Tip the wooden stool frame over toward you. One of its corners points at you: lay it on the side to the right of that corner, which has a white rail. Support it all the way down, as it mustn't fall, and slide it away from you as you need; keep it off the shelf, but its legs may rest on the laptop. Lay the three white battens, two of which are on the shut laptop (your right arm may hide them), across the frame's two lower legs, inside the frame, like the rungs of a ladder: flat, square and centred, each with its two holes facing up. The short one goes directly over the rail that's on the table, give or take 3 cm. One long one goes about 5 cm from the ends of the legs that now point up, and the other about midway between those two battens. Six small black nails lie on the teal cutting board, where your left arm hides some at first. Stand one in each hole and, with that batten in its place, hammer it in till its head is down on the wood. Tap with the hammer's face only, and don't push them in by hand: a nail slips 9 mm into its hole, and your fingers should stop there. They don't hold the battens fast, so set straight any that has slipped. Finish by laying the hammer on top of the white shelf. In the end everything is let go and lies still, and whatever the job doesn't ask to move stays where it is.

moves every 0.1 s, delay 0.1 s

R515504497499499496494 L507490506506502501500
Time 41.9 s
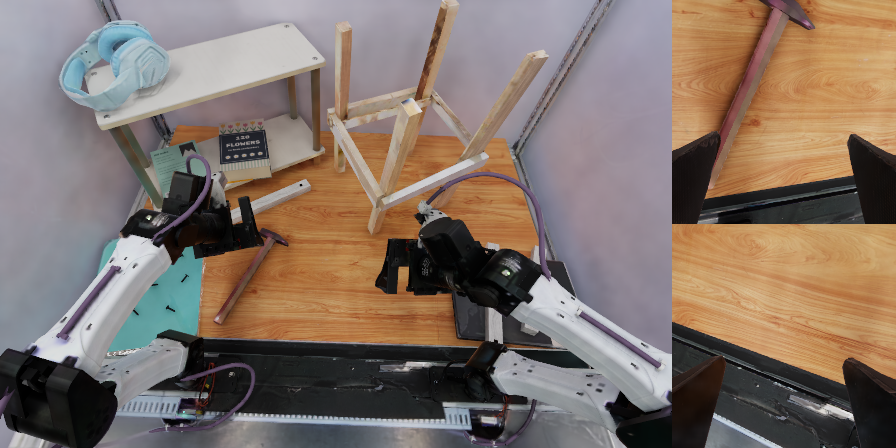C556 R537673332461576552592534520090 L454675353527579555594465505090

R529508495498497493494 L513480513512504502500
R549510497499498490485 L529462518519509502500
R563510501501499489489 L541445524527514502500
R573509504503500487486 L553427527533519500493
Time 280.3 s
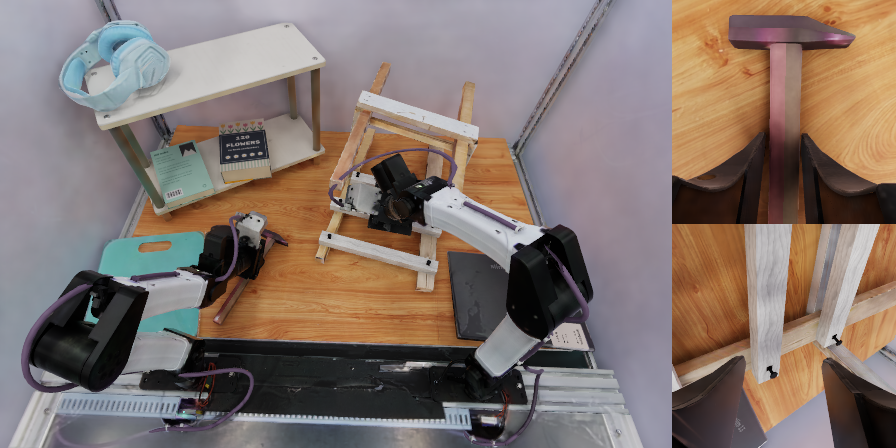C556 R546683380497583555514446583060 L457710364532561572592499460022

R536528409484504491495
R544531412484509495495
R548531415484512499500
R553531423485520504500
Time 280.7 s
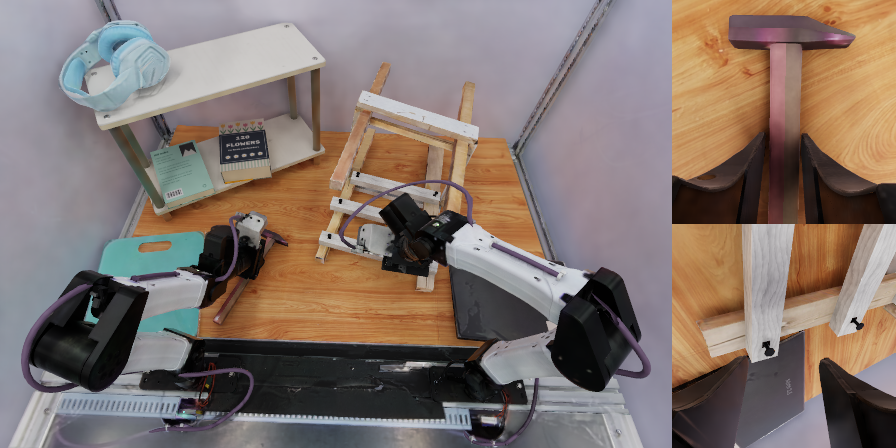C556 R554688354500589545514456589055 L457710364532561572592499460022

R553531429486526508500
R549529443488532510500
R546526454489536510500
R537521466492536511500
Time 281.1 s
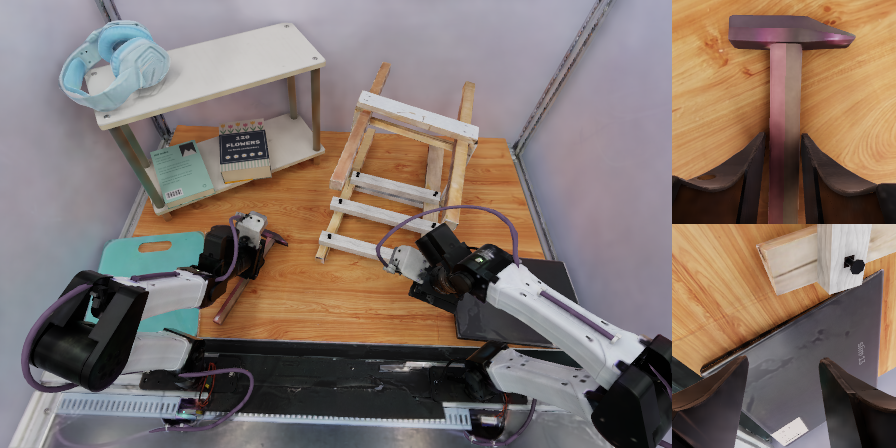C556 R569692336500592539540465585055 L457710364532561572592499460022

R532518474493536511500
R526514480496536512500
R523511484497536513500
R519508487499535514500
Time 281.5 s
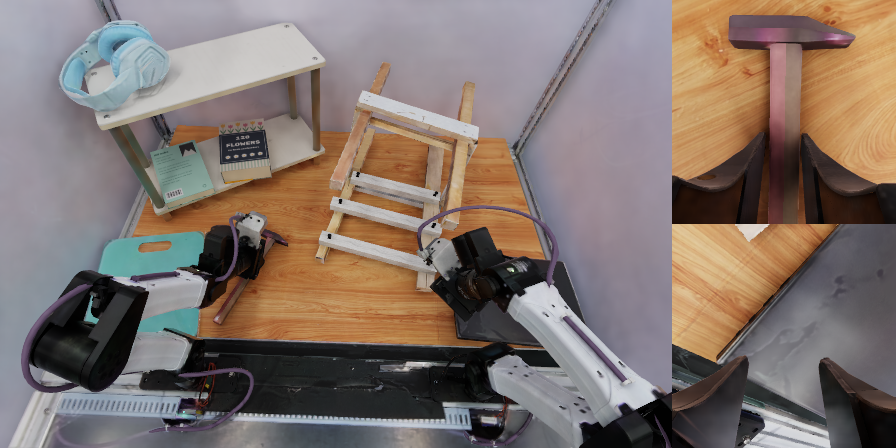C556 R579693332502592539573472562055 L457710364532561572592499460022

R517505490500534515500
R515502493502533516500
R513499496503532517500
R513493500506531518500
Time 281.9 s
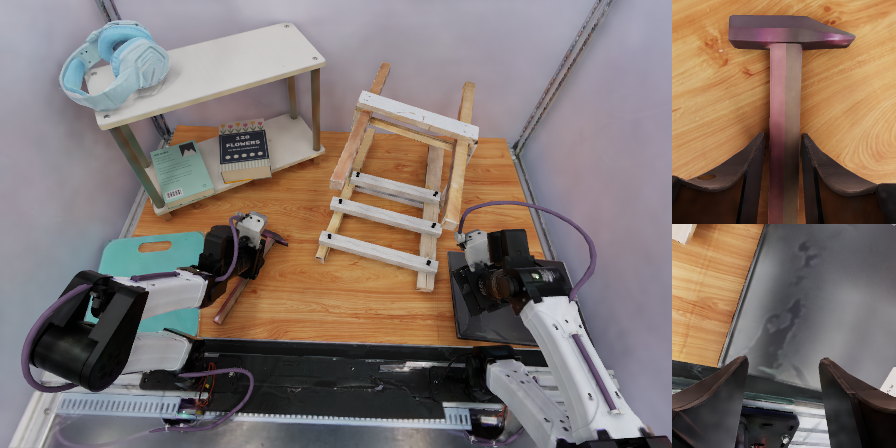C556 R587691331504589544594481528055 L457710364532561572592499460022

R512488504509530518500
R512484506510526515500
R511484507510522513500
R510489505507516508500
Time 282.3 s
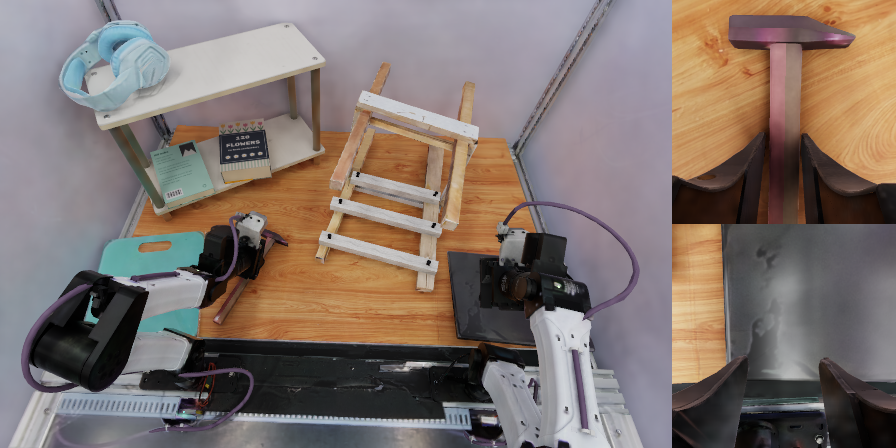C556 R593686331508585553600494494055 L457710364532561572592499460022

R510493503504511504500
R506497502502506502500
R503499503
R500501503
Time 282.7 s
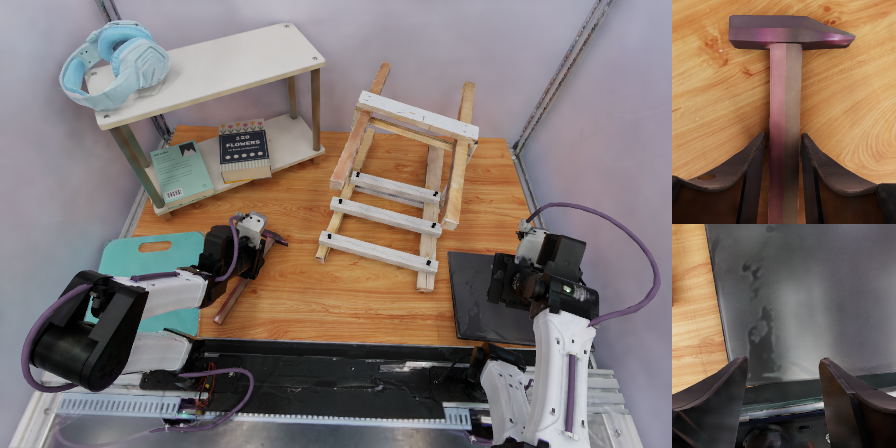C556 R596684331512582556598498482055 L457710364532561572592499460022

R500502503
R500502503
R500502503
R500502503
R500502502
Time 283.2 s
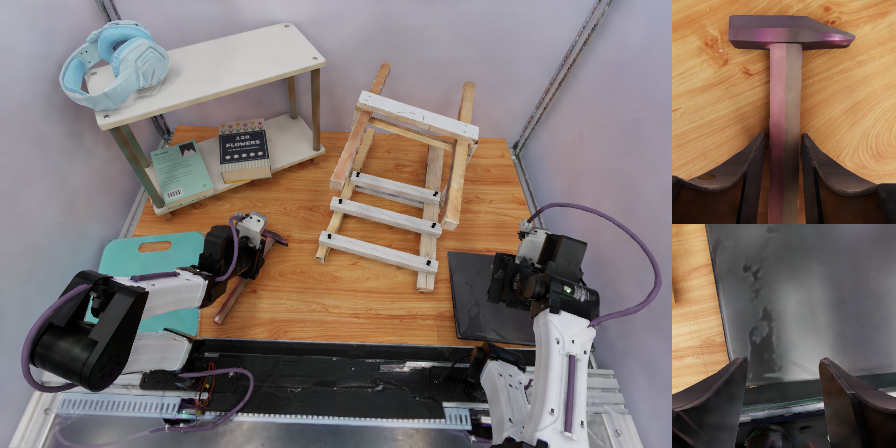C556 R596684331511582556598499481055 L457710364532561572592499460022

R501501502
R501500502
R501500502
hold
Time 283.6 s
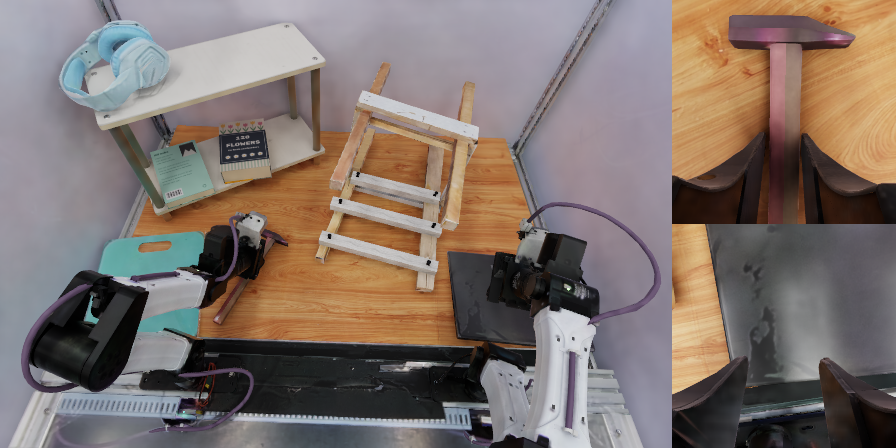C556 R596684331511582556598500481055 L457710364532561572592499460022

hold
hold
hold
hold
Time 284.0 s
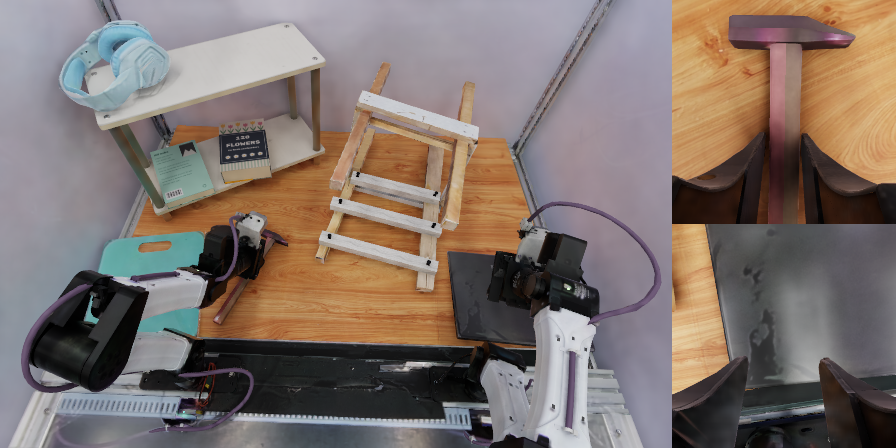C556 R596684332511582556598500481055 L457710364532561572592499460022

L498499493496500502490
L495498485491500503490
L502480488492501498490
L510463494494503493490
L524451501495505481490
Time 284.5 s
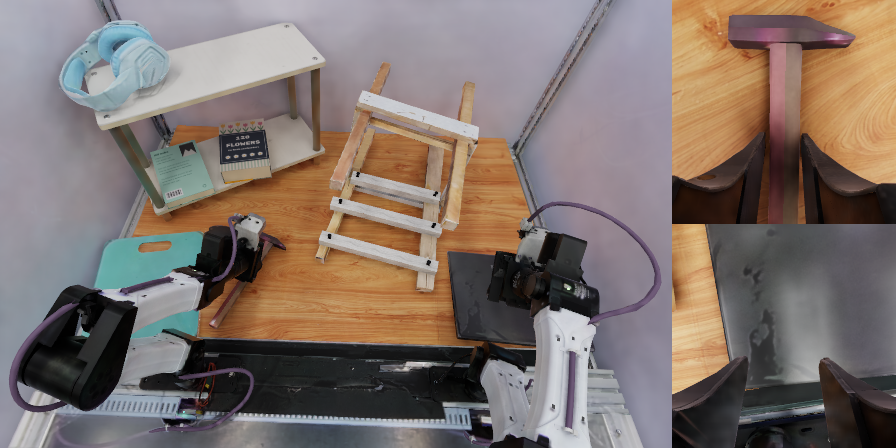C556 R596684332511582556598500481055 L456708360531565569592498460022

L538443506496507469490
L544445508496509459490
L547448506495511455490
L546451505494512453490
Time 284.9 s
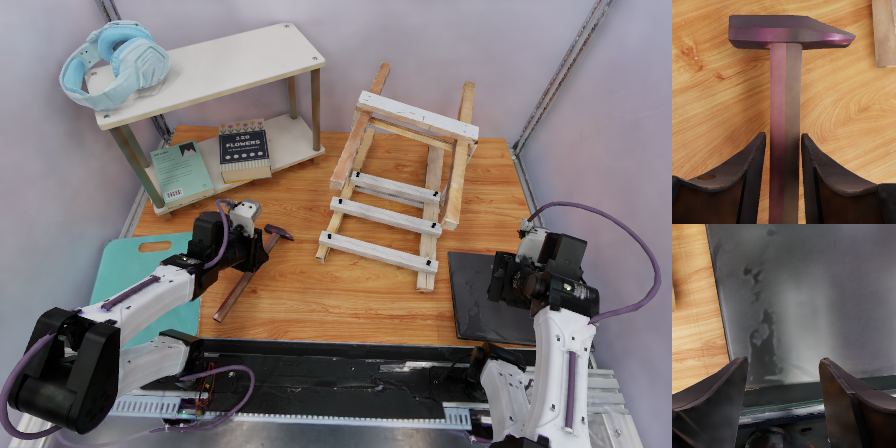C556 R596684332511582556598500481055 L462698360548560565587475458022

L546449507494512453490
L544447506493512453490
L542446503492512453490
L540443499491512453490
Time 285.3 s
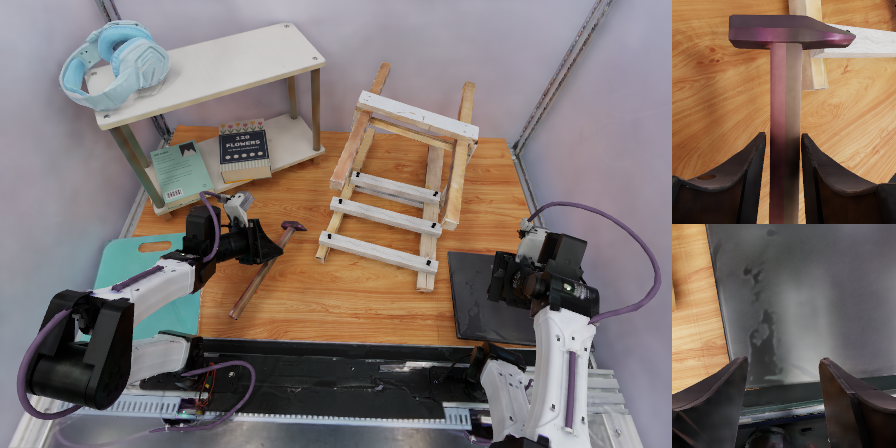C556 R596684332511582556598500481055 L472691361570543556569439461022

L538443494490513454490
L535444491489512456490
L533443490489512457490
L530451488489511463490
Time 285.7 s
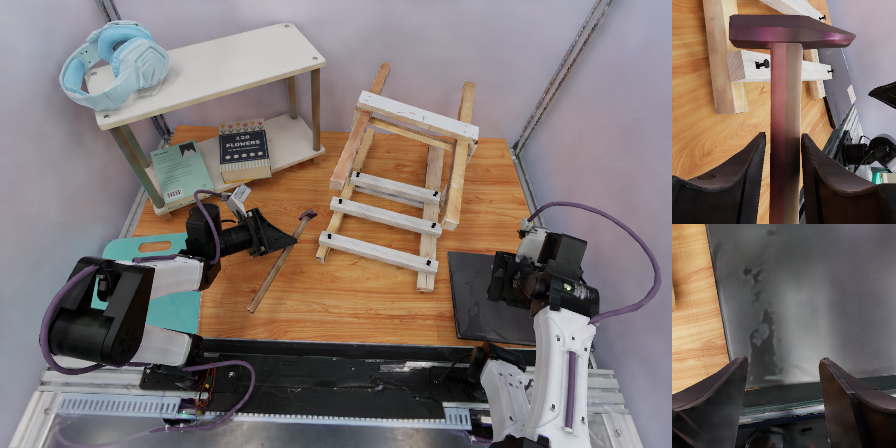C556 R596684332511582556598500481055 L481682362585519549537412470021

L528460486490511468490
L522473487492510477490
L516483490494508484490
L509486493498506490490
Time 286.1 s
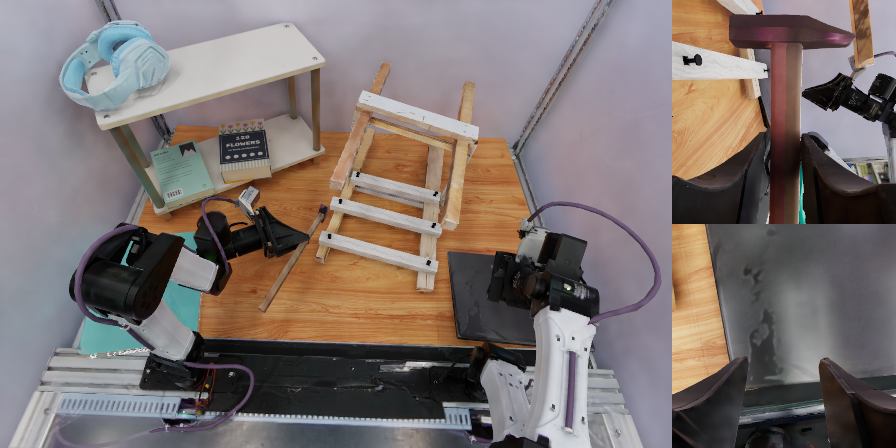C556 R596684332511582556598500481055 L489676359591502542510402483021

L505487495501504493490
L503488496502503495490
L503492496502503497490
L503495497502503498490
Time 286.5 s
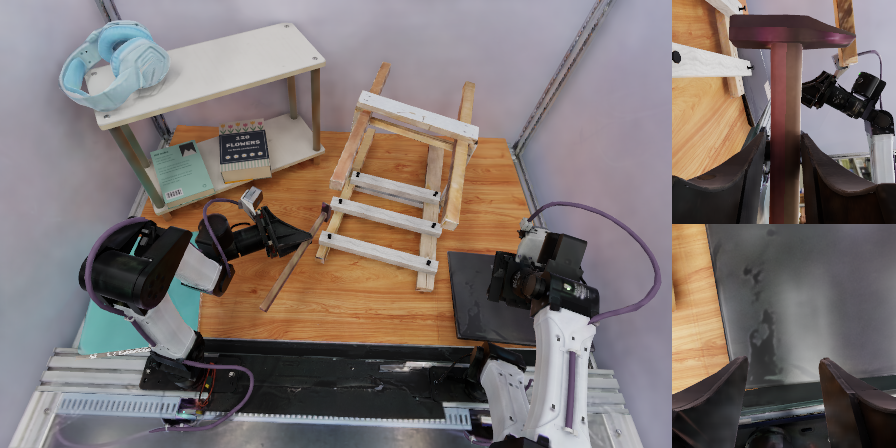C556 R596684332511582556598500481055 L490674359591498541504401484021

L503496497501503498490
L503496497501502498490
L502496499
L501497500
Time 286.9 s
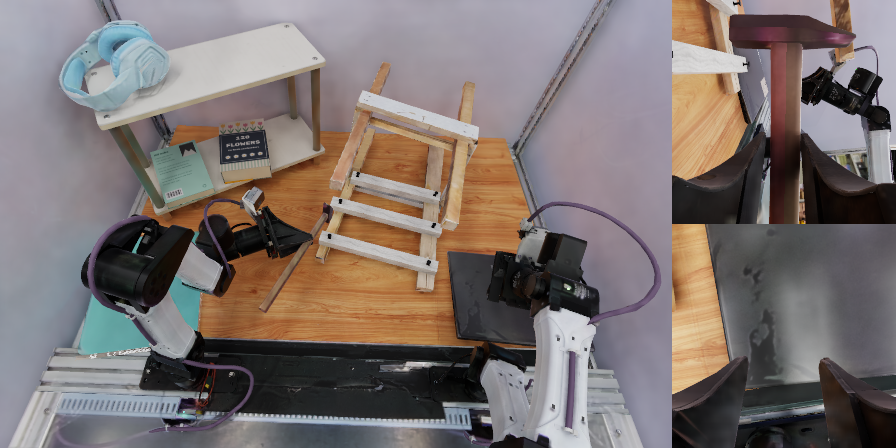C556 R596684332511582556598500481055 L491673358592496539503401484021

L500498501
hold
hold
hold
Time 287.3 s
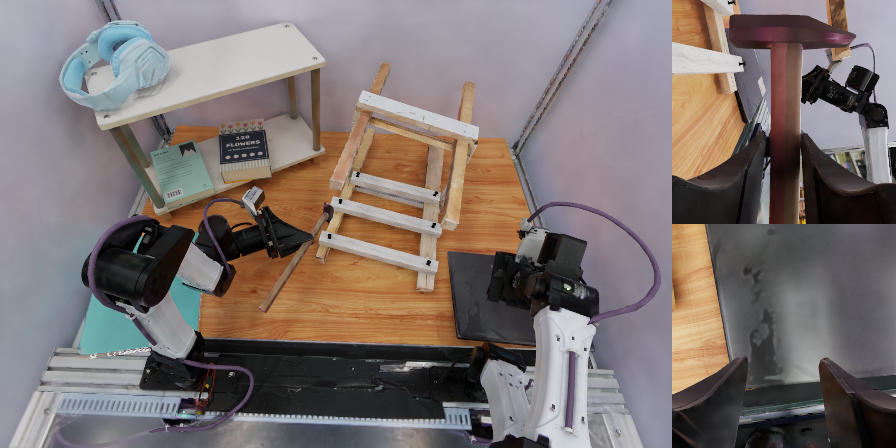C556 R596684332511582556598500481055 L491673357592495538502401483022

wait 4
L502501502500501500490
L505500502
L505541502486501505490
L505579502472501509490
L502573503474501508490
L501545501484500505490
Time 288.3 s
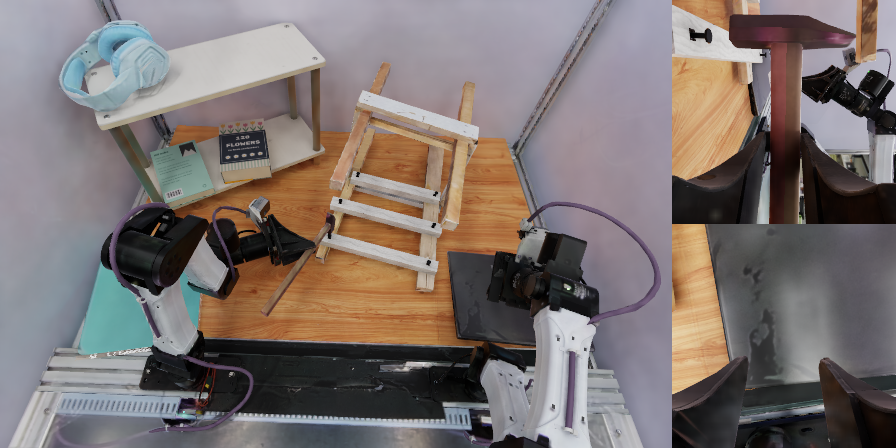C556 R596684332511582556598500481055 L492682357593502537505400494022

L500474501508499498490
L498434500521498494490
L498435500520498494490
L499450499517499495490
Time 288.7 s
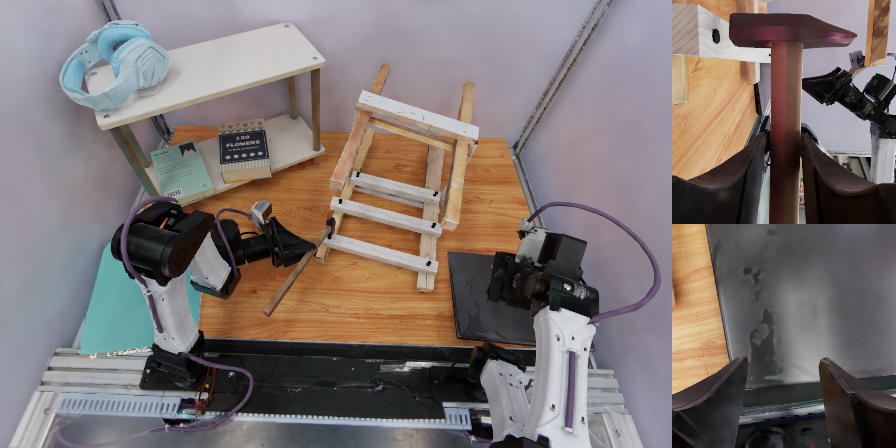C556 R596684332511582556598500481055 L492681358593501537504400493022

L499483499506500499490
L500502501
L500503501
L500502501
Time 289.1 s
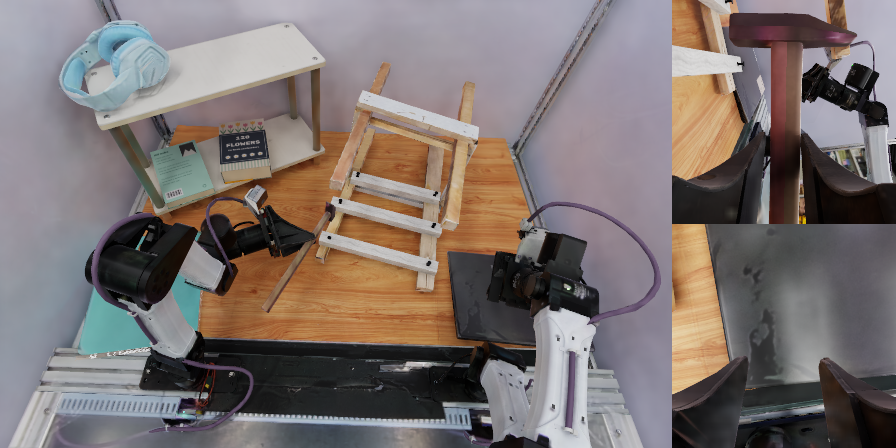C556 R596684332511582556598500481055 L492672357593495537501402482022

hold
hold
L500498501
L500498501
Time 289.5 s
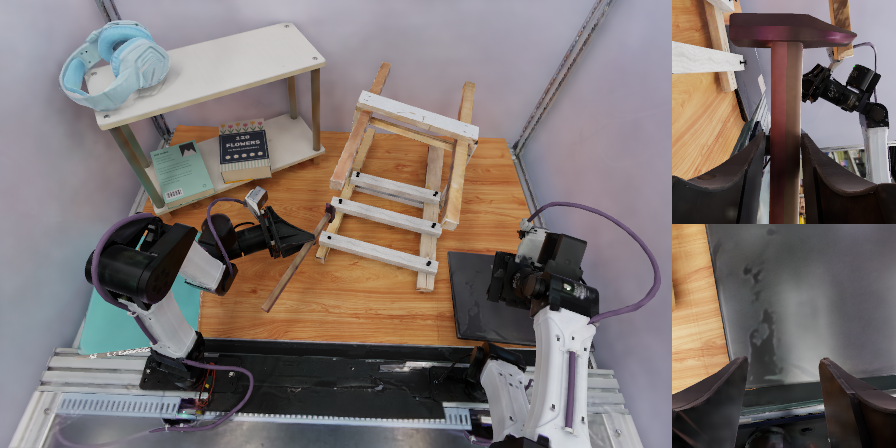C556 R596684332511582556598500481055 L492673357593496537502401484022

L500497501
L500497501
L500497501
L500497500
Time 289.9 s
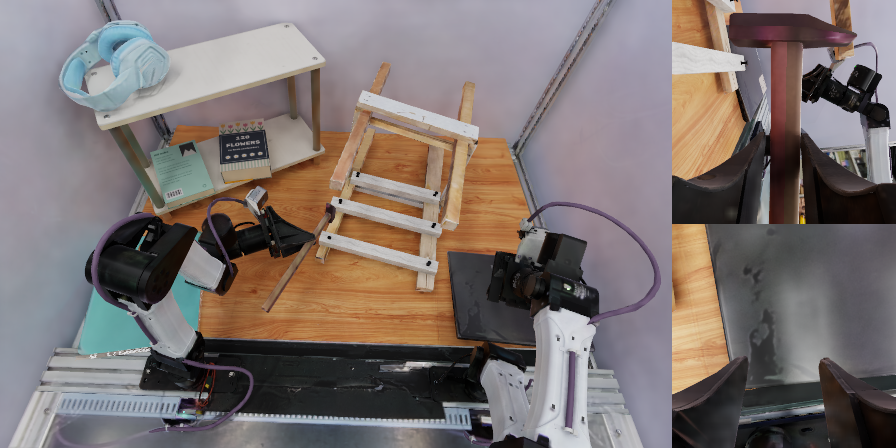C556 R596684332511582556598500481055 L492673358593496537502401484022

L500498500
hold
L503502511497499501490
L506505523494497502490
L510506536492497502490
L511510543490496503490
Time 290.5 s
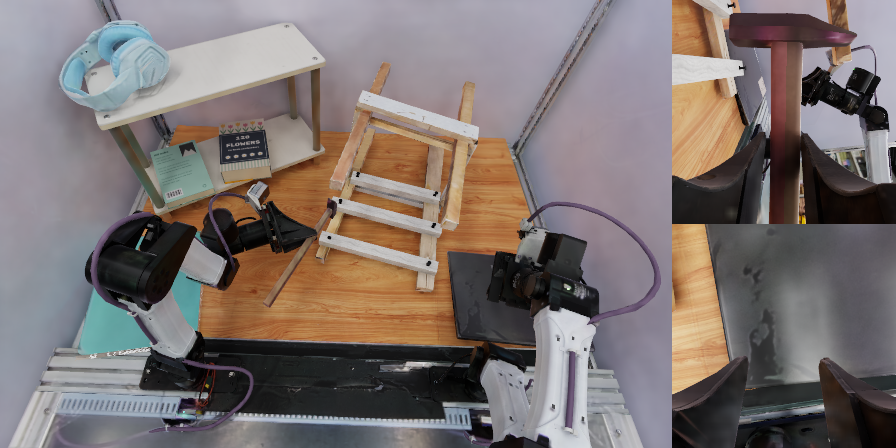C556 R596684332511582556598500481055 L493671361593496537502402483022

L512515543489496503490
L510514538489496503490
L509512531492497503490
L508510525493498502490
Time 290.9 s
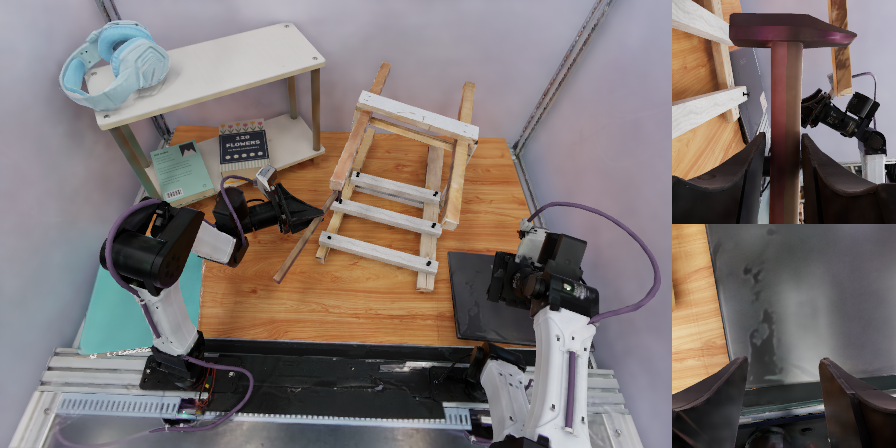C556 R596684332511582556598500481055 L497671374592498538504401487022

L507509521495498502490
L507509517495498501490
L505510511495498501490
L506506513498499500490
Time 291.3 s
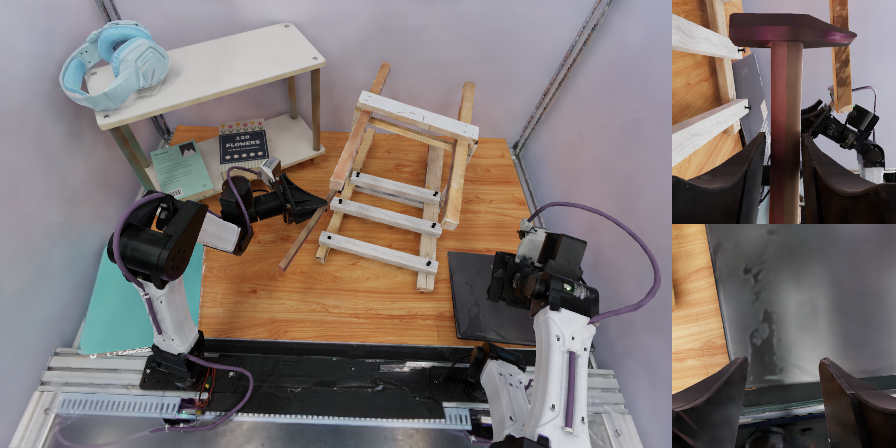C556 R596684332511582556598500481055 L498671380592500539504401489022

L507502516500499500490
L506501515
L505503509
L503507503
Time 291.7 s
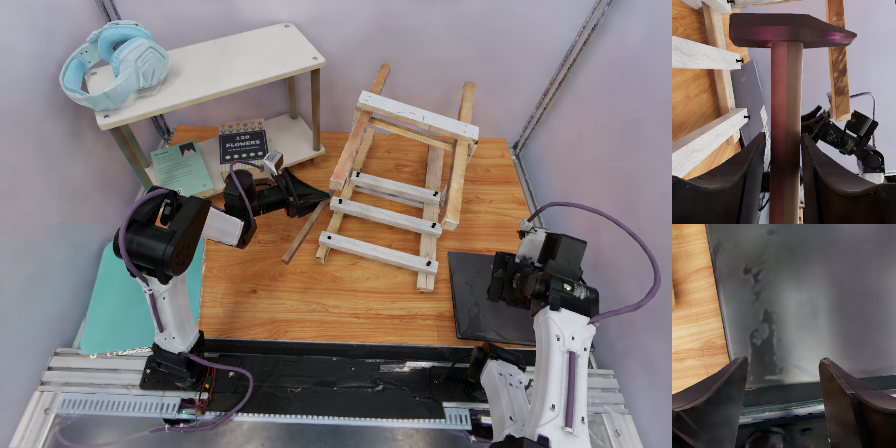C556 R596684332511582556598500481055 L500669383592498539504401487022

L502509502497499501490
L502509502497499501490
L502509502497499501490
L502508502
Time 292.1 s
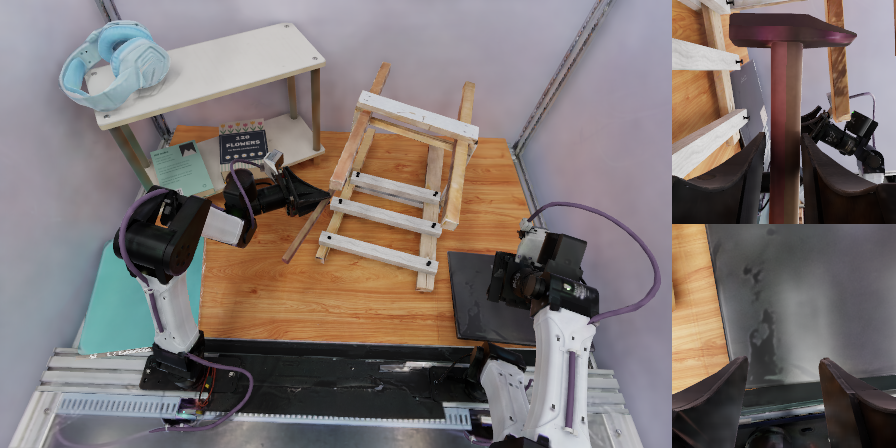C556 R596684332511582556598500481055 L500670384592499539504401487022

L502506502
L500503502
hold
hold
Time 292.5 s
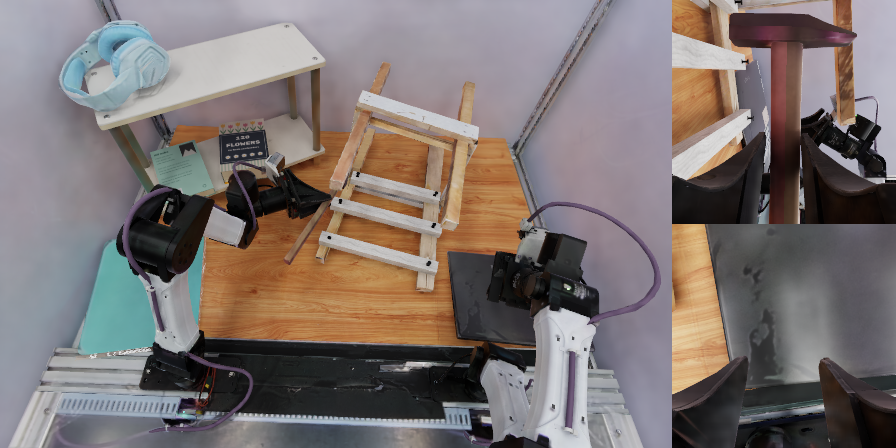C556 R596684332511582556598500481055 L500672384592501540505401490022

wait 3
L500541500489500503490
L499584501478500506490
L499580501479500506490
L498555498485500504490
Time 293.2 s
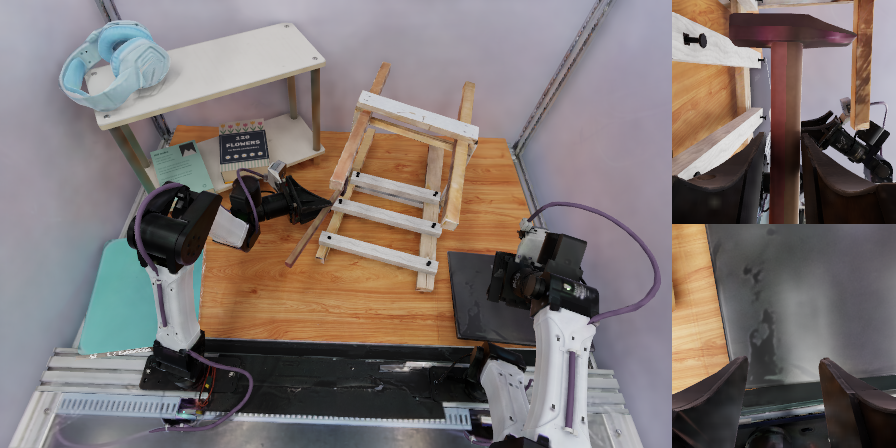C556 R596684332511582556598500481055 L501683385592506539507400498022

L497478497502499499490
L496435496512498496490
L496437496511498496490
L496446495511499496490
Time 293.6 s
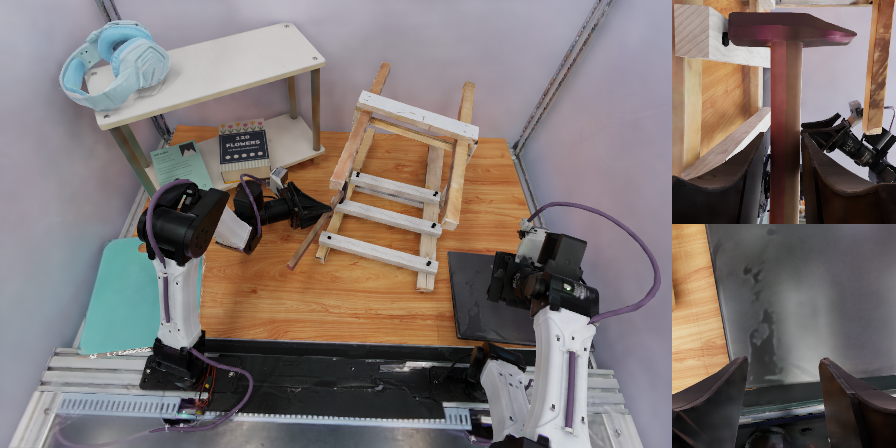C556 R596684332511582556598500481055 L501682386591505540507400497021

L497472495506500498490
L498494496
L498498496
L498497496
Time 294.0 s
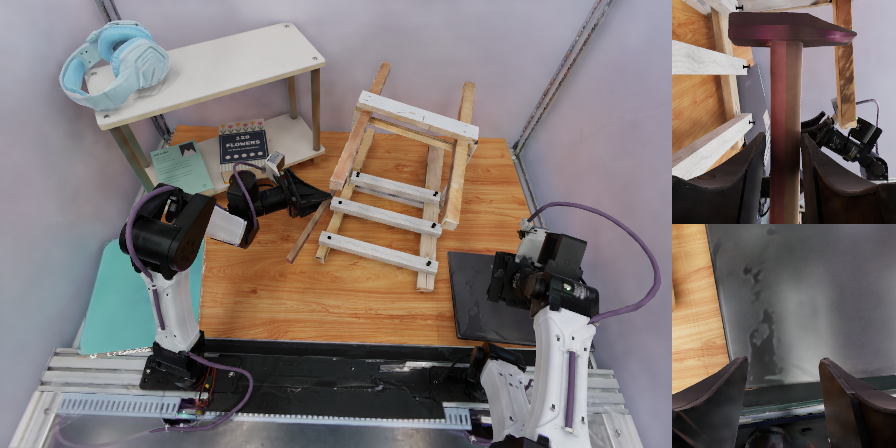C556 R596684332511582556598500481055 L500672385591500541505401489022

L498497496
L499496497
L499496496
L499496496
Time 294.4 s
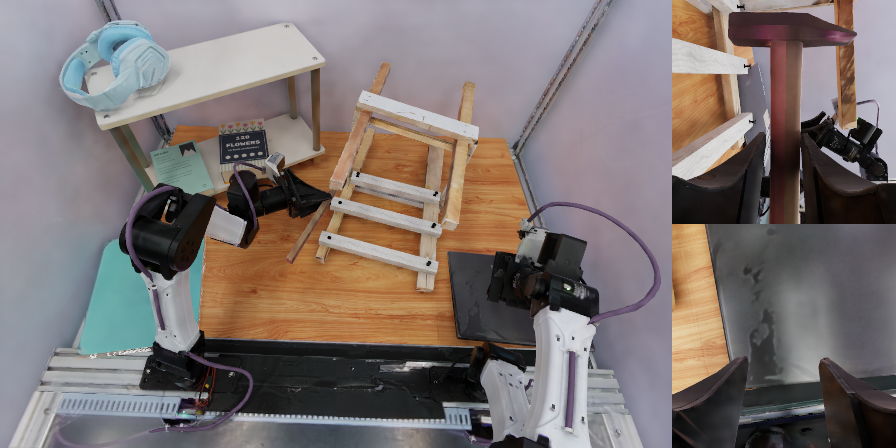C556 R596684332511582556598500481055 L500673385591501541505401490022

L499497497
L499500498
L500502499
L500502499
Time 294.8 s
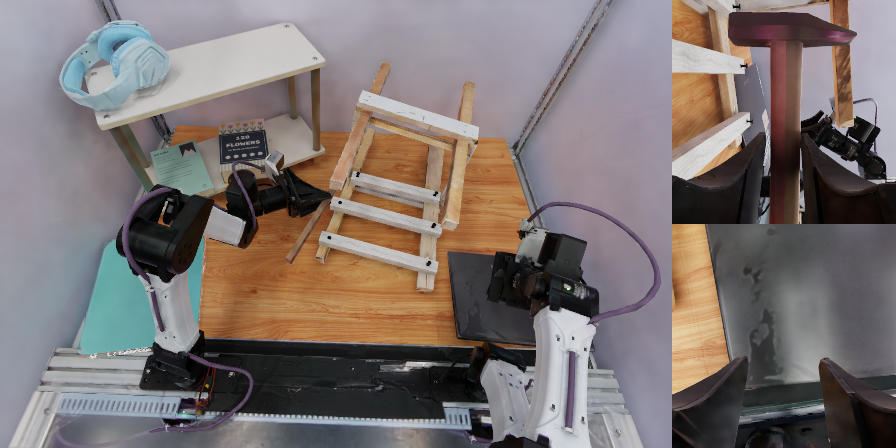C556 R596684332511582556598500481055 L500671385591500541505401489022

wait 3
L508506513497494502490
L516511526494487504490
L528513544493479506490
L539512559494473508490
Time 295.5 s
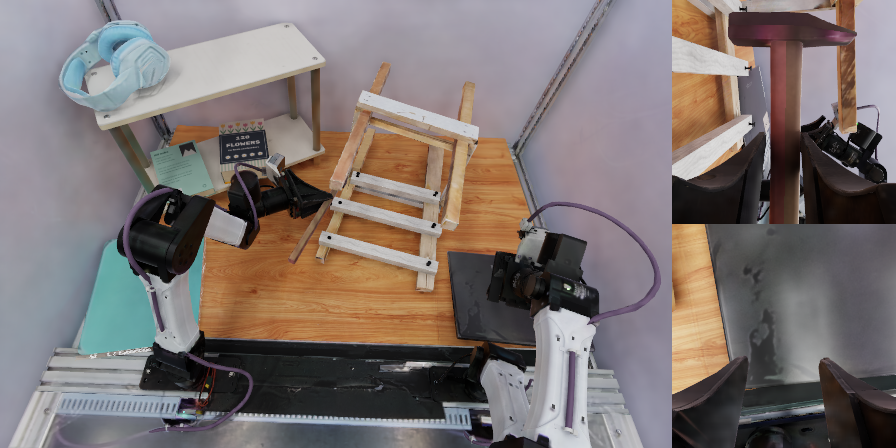C556 R596684332511582556598500481055 L502673386590503544507400493022

L541507563497472507490
L536508561497473507490
L526506547499479505490
L519501536501485503490
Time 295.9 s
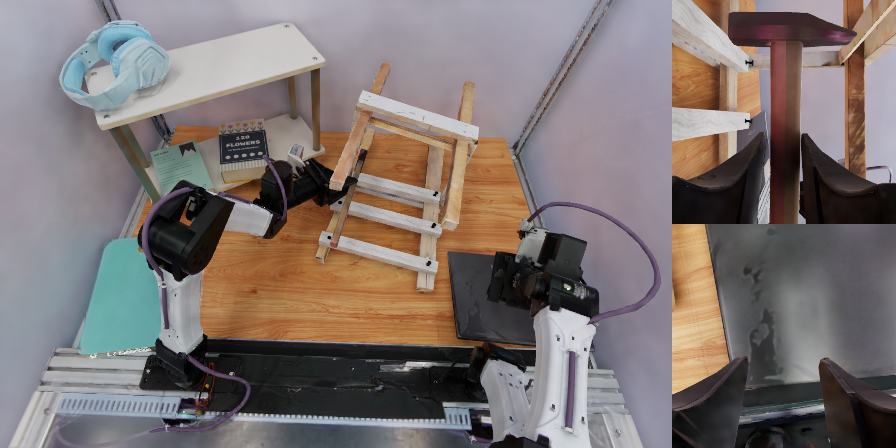C556 R596684332511582556598500481055 L516672399579509560513401498022

L511500525503491501490
L506499518503494501490
L504500514503496500490
L504500512503497500490
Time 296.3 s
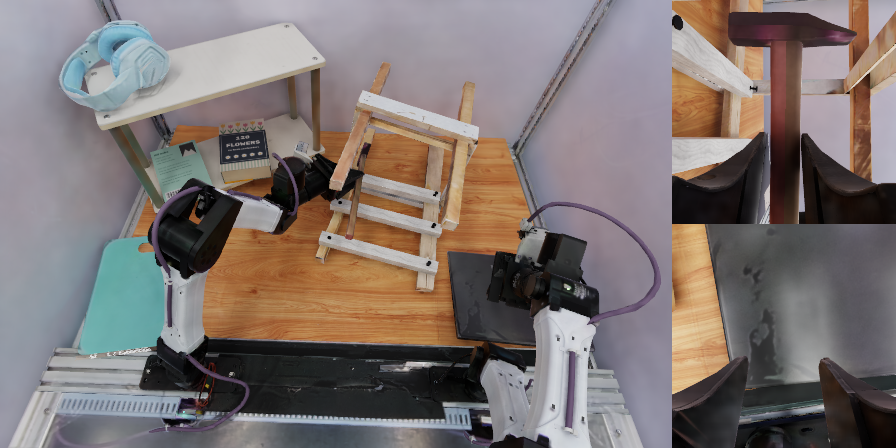C556 R596684332511582556598500481055 L519672403574511567515401499022

L504499511503498500490
L505499510503498500490
L504498509503498500490
L503497505
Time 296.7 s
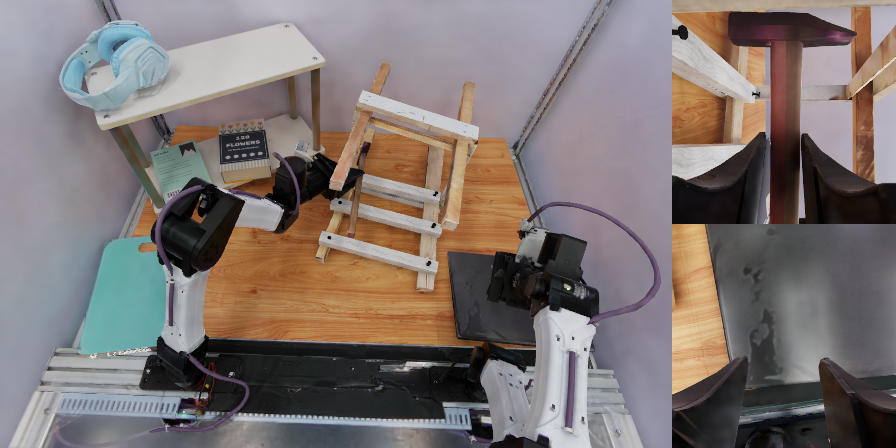C556 R596684332511582556598500481055 L519673405573511568515401499022

L502496502
L501495501
L501496500
L500496500
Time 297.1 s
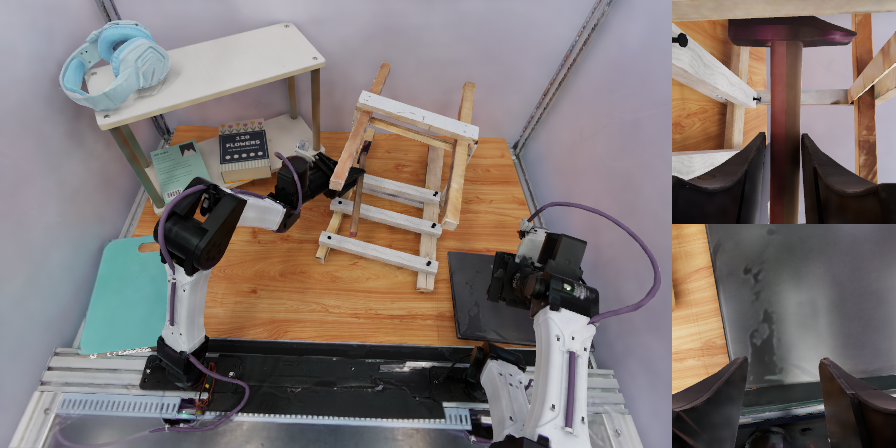C556 R596684332511582556598500481055 L520673406572511569516401498022

L500497500
hold
hold
hold
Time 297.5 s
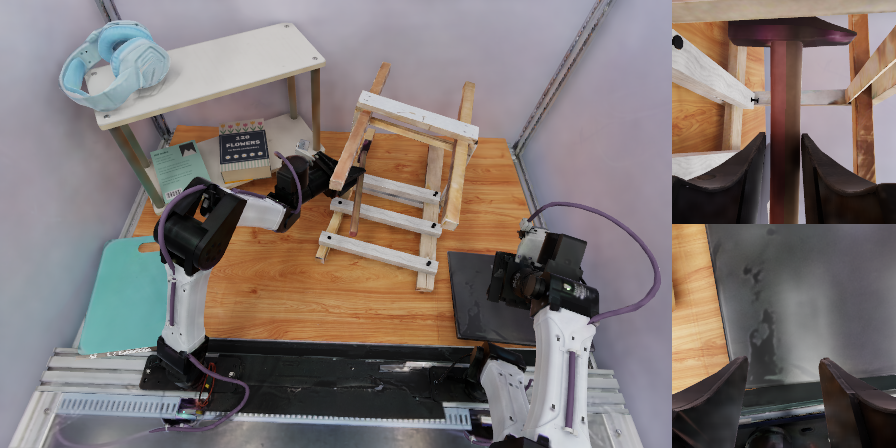C556 R596684332511582556598500481055 L520673406572510569516401497022

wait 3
L499500497
L497500495
L497552494490500506490
L497603493481500511490
L497602493481500511490
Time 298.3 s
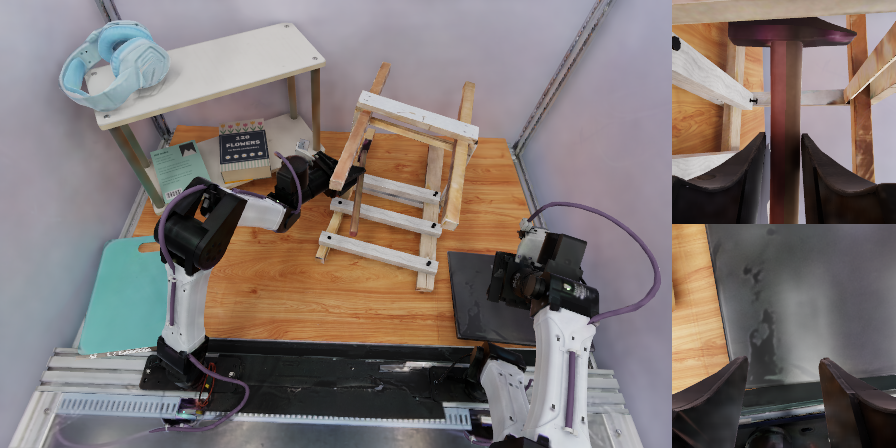C556 R596684332511582556598500481055 L520674407572509569515401497022

L496585491482501510490
L494496490496500502490
L493444490503500498490
L493446490503500498490
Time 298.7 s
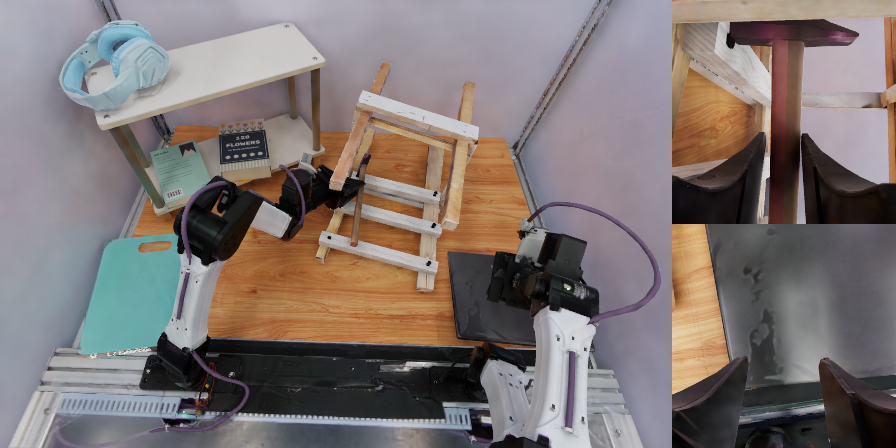C556 R596684332511582556598500481055 L521686407572513568517402500022

L493452491503500498490
L494471493
L495494494
L496503495497500502490
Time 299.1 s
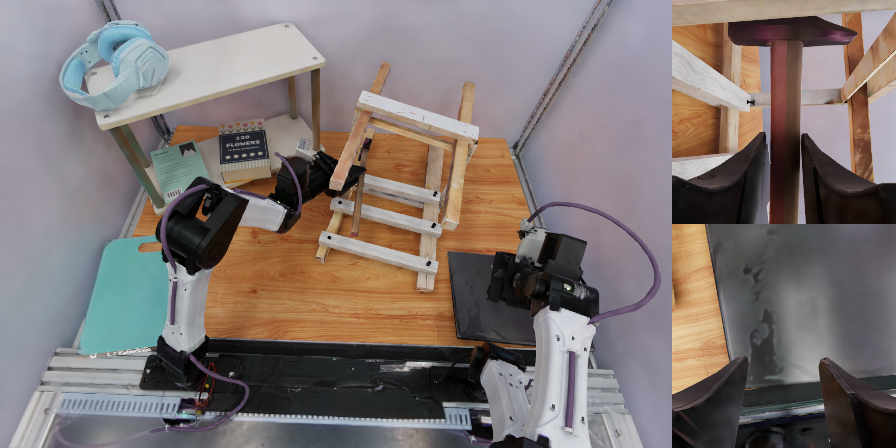C556 R596684332511582556598500481055 L520672407572507569514401495022

L496502495497500501490
L496500495
L496499496
L496496497
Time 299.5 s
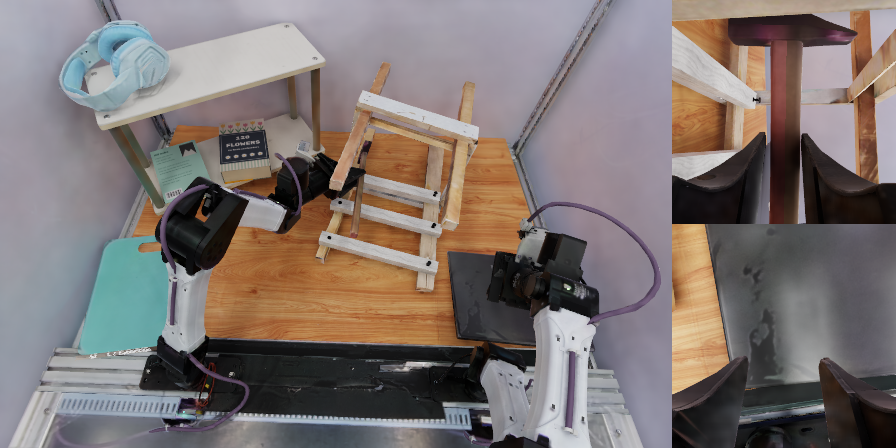C556 R596684332511582556598500481055 L520674406572510568516401498022

L498495499
L499496499
hold
hold
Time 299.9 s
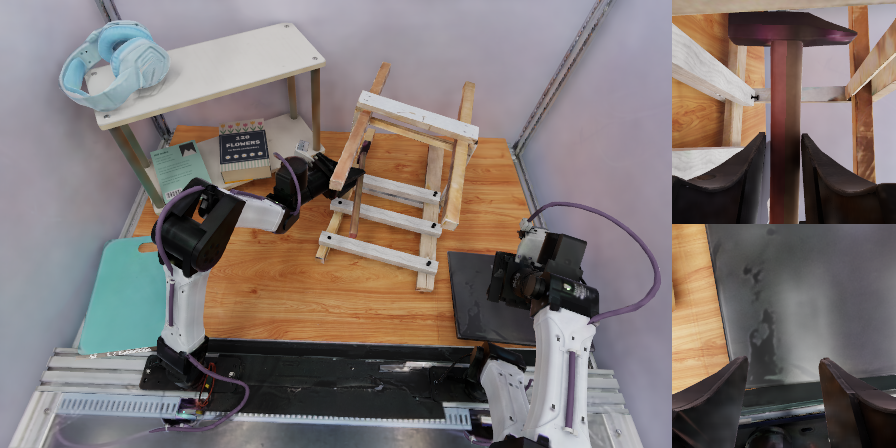C556 R596684332511582556598500481055 L519673405572510568516401498022

hold
hold
hold
L505485501506493490490
L509472501511487481490
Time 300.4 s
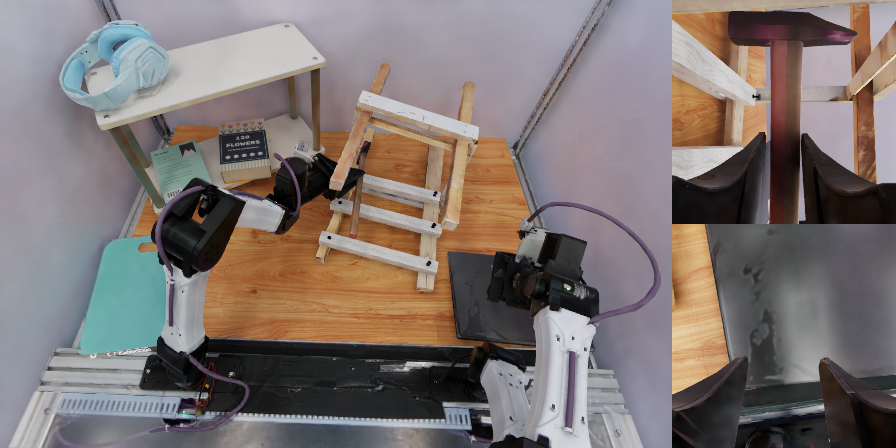C556 R596684332511582556598500481055 L519673405572510569516401498022

L527484491509486478490
L544502481505488479490
L560523478497497486490
L568537481490504494490
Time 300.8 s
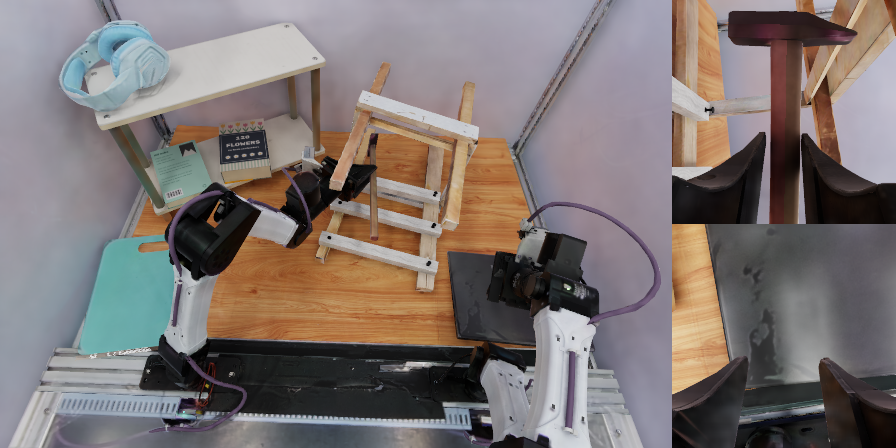C556 R596684332511582556598500481055 L529666400566491575498401489022

L572535487482516503490
L575526489478525509490
L567514495480526510490
L561513496483525510490
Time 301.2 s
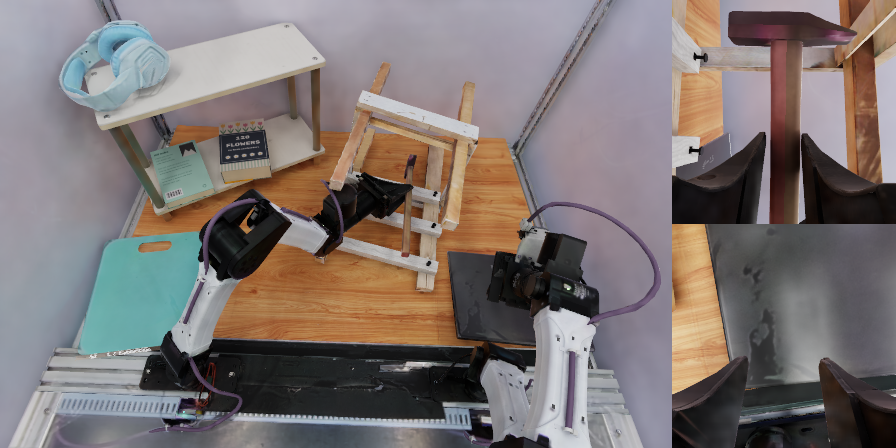C556 R596684332511582556598500481055 L548672393574498567497400500022

L547518499487518509490
L537515501492512507490
L525516499494507505490
L516515499496505503490
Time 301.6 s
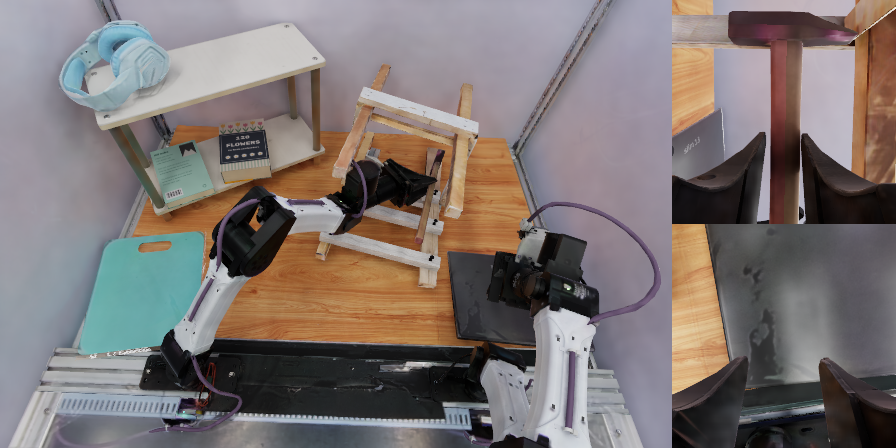C556 R596684332511582556598500481055 L563667395585506552502400509022

L510517499496503503490
L508520500496503503490
L508520501496502503490
L508518501497502502490
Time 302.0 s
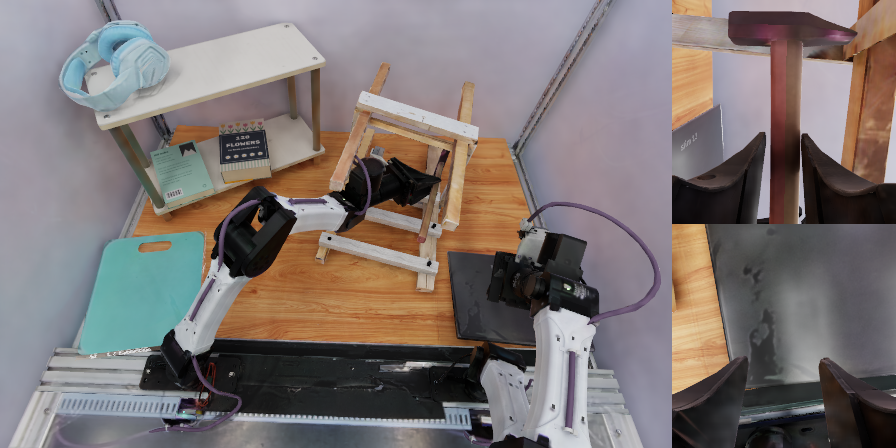C556 R596684332511582556598500481055 L564667395586507551503400509022

L507516501497502502490
L504511499
L503503499
L501495499
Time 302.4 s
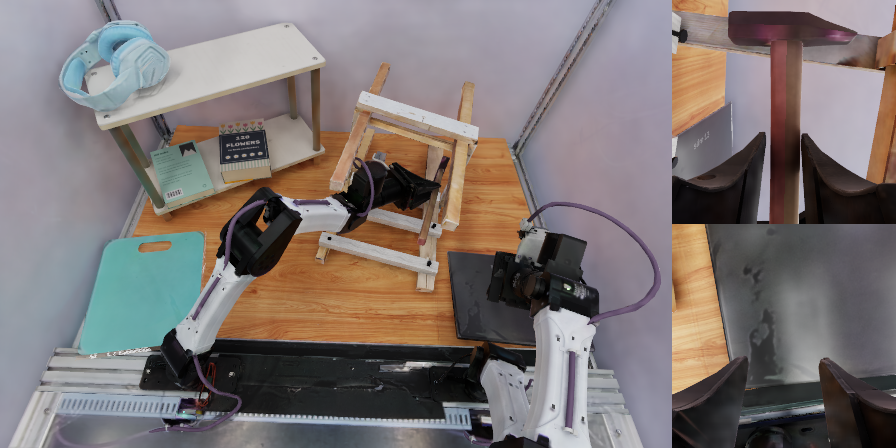C556 R596684332511582556598500481055 L566673395586512549506401513022

L501492499
L501494499
L500496499
L500496500
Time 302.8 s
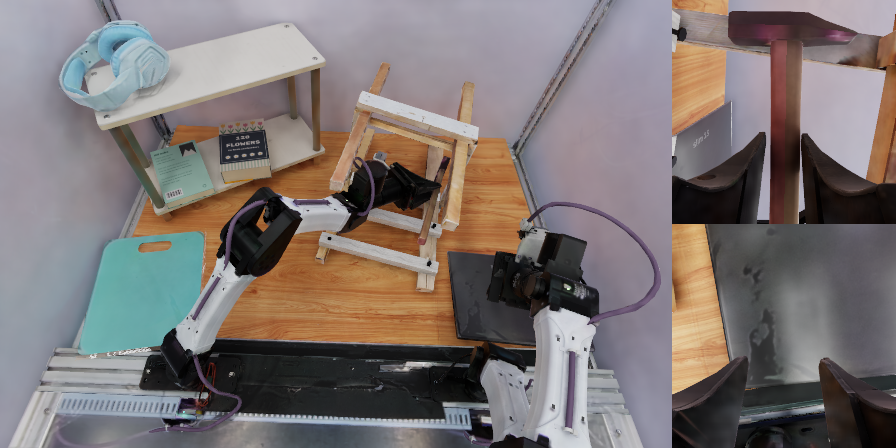C556 R596684332511582556598500481055 L566673395587512549506401513022

L500496500
L500496500
L500496500
L500496500
L500496499
L501496498
L501550497495500506490
L500603497488500513490
L499602498488500513490
